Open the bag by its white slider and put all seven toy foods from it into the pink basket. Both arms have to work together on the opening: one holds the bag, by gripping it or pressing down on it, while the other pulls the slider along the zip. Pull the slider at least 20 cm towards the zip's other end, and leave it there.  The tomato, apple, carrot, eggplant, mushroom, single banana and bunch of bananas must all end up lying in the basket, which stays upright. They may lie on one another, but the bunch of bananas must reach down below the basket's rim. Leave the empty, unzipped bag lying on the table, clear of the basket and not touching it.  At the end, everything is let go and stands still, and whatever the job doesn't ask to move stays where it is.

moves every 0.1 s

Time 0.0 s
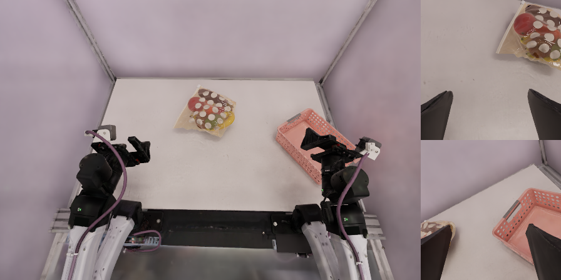C560 R588641335522493597588544483087 L437654337507522597597476498087

R491500506499496497460 L506501507499507503460
R483499512499491494460 L513501514499514507460
R472502521497486490460 L514506525496519510460
R465502527496482488460 L516507532495522512460
R467500523497483489460 L514502528498519510460
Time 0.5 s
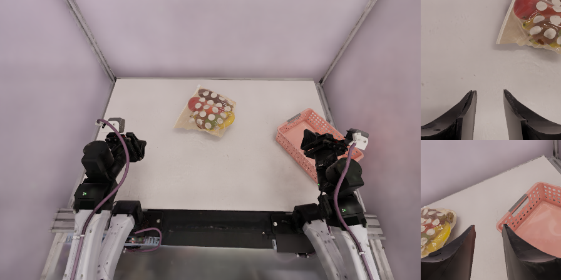C560 R582644340511500599592537490018 L438661343516535592598482489018

R465498523498482489471 L514497528500520510471
R464493523500481489494 L513490529502520511494
R468488519502483491500 L508484526504516509500
R466488521501482491500 L508489530501517510500
R463482522502481491500 L508492531500518510500
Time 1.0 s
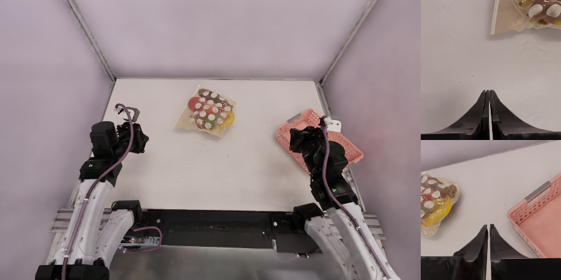C560 R572652348493513599597526503000 L442667352529547583595490472000

R468475519505483493500 L507489527502516509500
R465478522504481492500 L508494529499517509500
R464481523503480491500 L508497528498518509500
R468478519504483493500 L507490524501516508500
R464478522504481493500 L509495526499518508500
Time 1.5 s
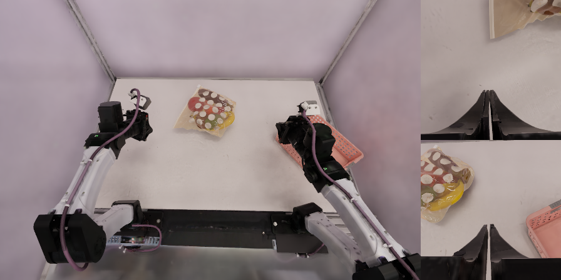C560 R561656357476524594596517520000 L443671362537558572590496457000

R463483523502480492500 L510501523495519509500
R469479519504483494500 L510498520496517507500
R465480522503481493500 L510502522494518508500
R463485521501480492500 L512504520493520508500
R468482519502482493500 L512500517495518506500
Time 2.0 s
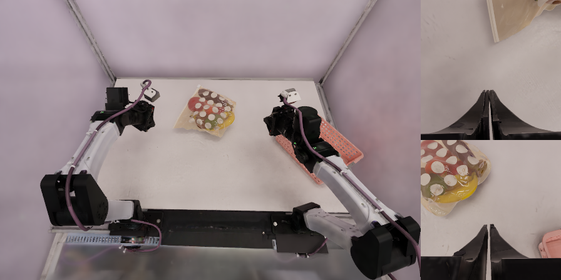C560 R551657365462534586592511537000 L444675372542569559582500442000

R466489519500481492500 L512504518493519507500
R465494518498479491500 L512507515492520508500
R469492515499483493500 L511501514494517506500
R466495517497481492500 L511505517493518506500
R465498516495479491500 L510507515491519507500
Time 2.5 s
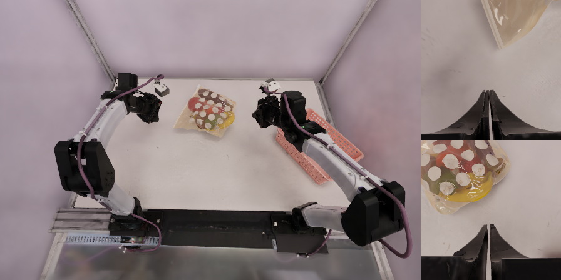C560 R541660372451545575585506552000 L446679380544579543570500428000

R470493515497482493500 L509502514494516505500
R469496515497481493500 L511507518496514504500
R469500510495481492500 L510512518497511503500
R470496511496482493500 L510507522499509502500
R469498513496481493500 L511514527501506501500
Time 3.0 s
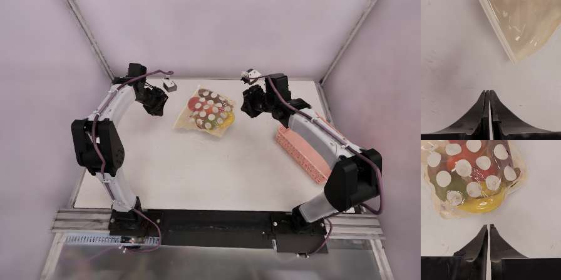C560 R531662380444556561575503567000 L449685389545583533560500420000

R471501509494481493500 L510520525502503500500
R471499510494481493500 L510520526504502499500
R469500511494481493500 L510525529505501499500
R468501510493480493500 L509528529505501499500
R471500508494481494500 L509526526505501499500
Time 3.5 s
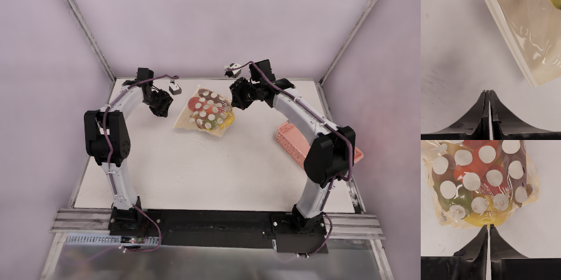C560 R521664389440566546562502578000 L451697396545583532558500419000

R470501513496483495500 L507529516502501499500
R472503512498485497500 L506527508501501499500
R472501514499487498500 L505526501499500499500
R480500507500490500500 L505519498
R484502502500492501500 L505512499
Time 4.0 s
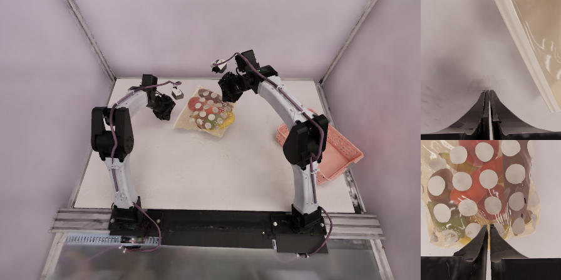C560 R513668397439570537553501585000 L451707399545583532558500419000

R487504498500494502500 L504505500
R486505500501495502500 L504502500
R485508502501496502500 L504502499
R485508503501496503500 L504502498
R486507504502496503500 L504502498
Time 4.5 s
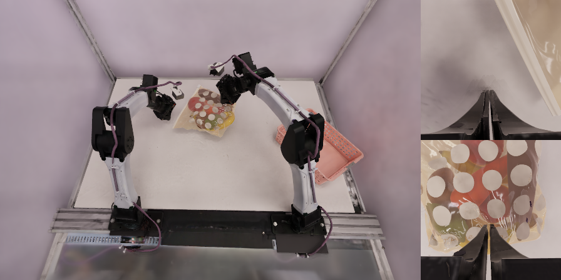C560 R511671397439571535552502586000 L452707399545583532558500419000

R488506504502497503500 L503503498
R488507504502497503500 L502502498
R487508504501497503500 L501502498
R487506503501497503500
R489503502501497503500
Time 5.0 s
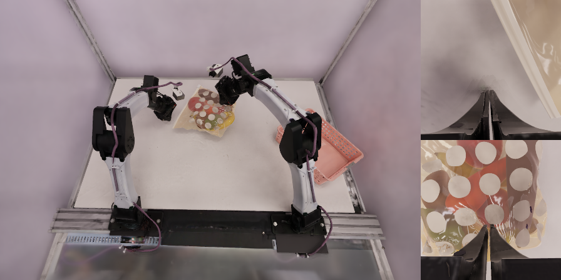C560 R510674398439571535551502586000 L452708399545583532558499419000

R490500501501497503500
R490497500502497503500
R490497500501497503500
R491498500501497503500
R492498499501497502500
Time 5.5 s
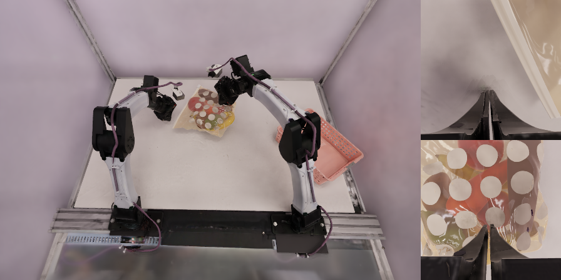C560 R509674398438570535550502586000 L452708399545583532558499419000

R494498500
R496498500
R498498500
R499498501
R500497501
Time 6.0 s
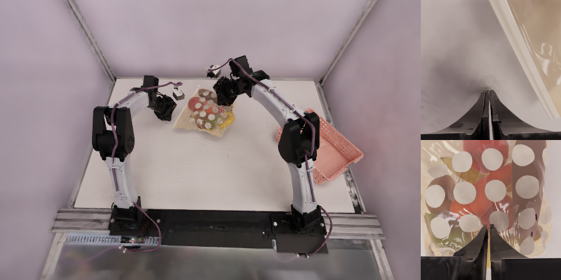C560 R508675398436569534549502587000 L452708399546583532558499419000

R500497501
R500497501
R500497501
R500497501
R500497501
R500497501
R500497501
R500498501
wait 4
R500502497
R499503494501500501500
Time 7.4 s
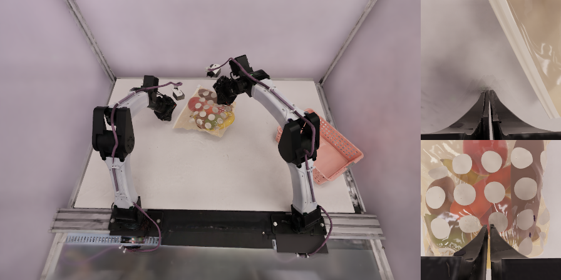C560 R507674398436569534549502587000 L452708399546583532558499419000

R501510490500500500500
R503517487498501499500
R506514487497501498500 L499499502
R506516487496501497500 L499499503501499500500
R507515487496501497500 L510496492
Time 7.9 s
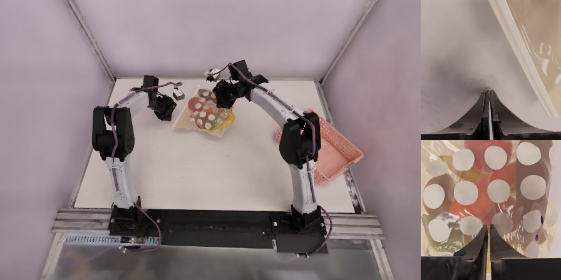C560 R507678397436568534548501588000 L452708399546583532558499419000

R507515486495501497500 L520494482
R508514485495501497500 L526491474500499499500
R510515483493501495500 L526482474503499499500
R513516481492500494500 L519481475504498498500
R515516480491500493500 L520483471504497497500
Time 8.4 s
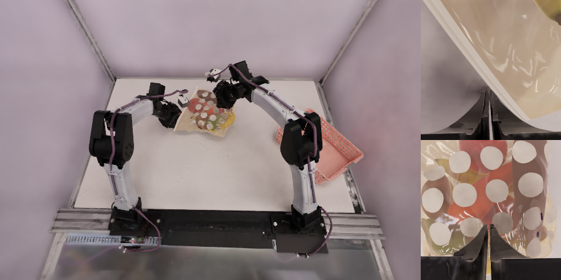C560 R508678397436568535548500588000 L459709389546584530558497419000

R518516479490499492500 L525485466503497497500
R518516479490500492500 L525486471503497497500
R520516479489500491500 L529486471503495497500
R521516480488500491500 L531486473504493497500
R519515480488500491500 L527487479504493497500
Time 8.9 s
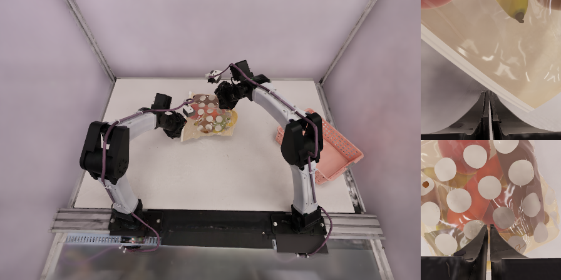C560 R510678395438571533547500588000 L466707375546583532561497421000

R519516482488501491500 L531486480505491497500
R518517485489501491500 L530486484506487497500
R517517488490501492500 L524487488506487497500
R517517489490501492500 L530486487506487496500
R517517489490500492500 L532485490507486496500
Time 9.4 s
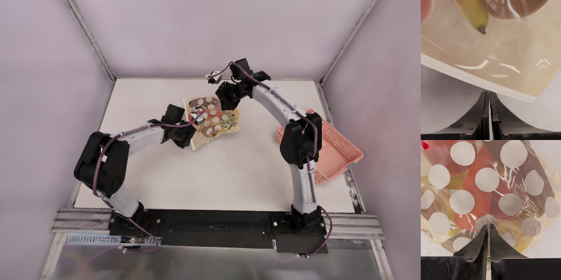C560 R513678393443576529546500589000 L477706363544582536567497426000

R515517490490501493500 L528486495507487496500
R516517490489501492500 L533485494507487496500
R515517489489501492500 L534485496507485496500
R515517488489501492500 L529485499507487496500
R514516489490500492500 L534485498507487496500
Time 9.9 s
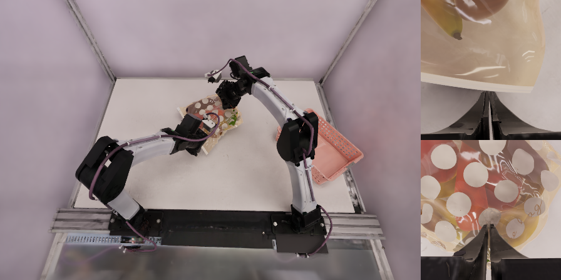C560 R514678394446579527545500589000 L490706355541582541573498432000

R513516490490500492500 L536486500507485495500
R512515491491501493500 L530486504507486496500
R512515492492501496500 L537487505507486496500
R512515492493501498500 L541487510506484497500
R511515491493501498500 L535485514507486497500
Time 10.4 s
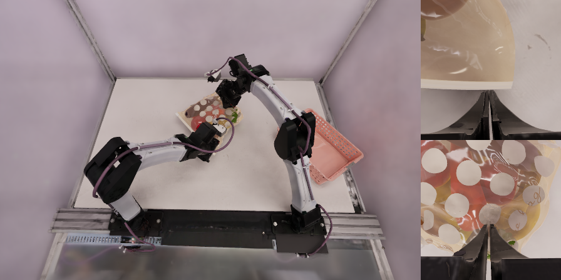C560 R515678396447581527545500589000 L501707350537582545579498439000

R512516490492501497500 L539485515507486497500
R512517487491501497500 L539486515506485498500
R512517487491501497500 L545487518506483499500
R512518487490502497500 L549488521506483500500
R512518486490502496500 L545489524506482501500
